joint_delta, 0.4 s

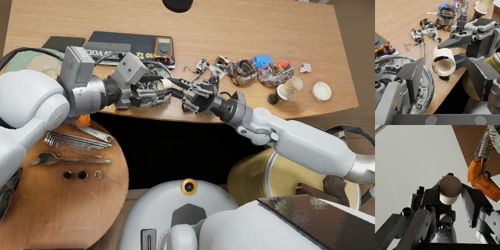R joints -38 55 -39 86 144 -30 -27, 400 125 166, 32 93 19, -39 31 -87, 26. L joints 64 -15 -8 -116 -63 18 28, 391 143 177, 36 -79 -50, -80 -54 27, 54. Camera 149 201 705, 25 -21 -95, -5 -98 20

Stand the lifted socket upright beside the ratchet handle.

R501499500500501500500488 L497497503503503502501460
